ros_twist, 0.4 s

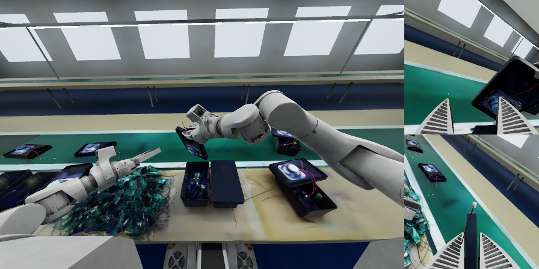R 374 110 339, 65 58 -48, 76 -53 39, 20. L 336 278 247, 82 -53 -20, -38 -78 49, 72. Base. Camera -116 28 654, 83 2 -56, 1 -100 -2

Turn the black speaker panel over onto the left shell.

right_twist: {linear: {x: -0.120, y: -0.014, z: -0.049}, angular: {x: -0.38, y: -0.51, z: 0.26}}
right_gripper: {position: 0.000}
left_twist: {linear: {x: -0.094, y: 0.058, z: -0.005}, angular: {x: 0.57, y: -0.16, z: -0.42}}
left_gripper: {position: 0.074}
cmd_vel: {linear: {x: 0.000, y: 0.000}, angular: {z: 0.000}}
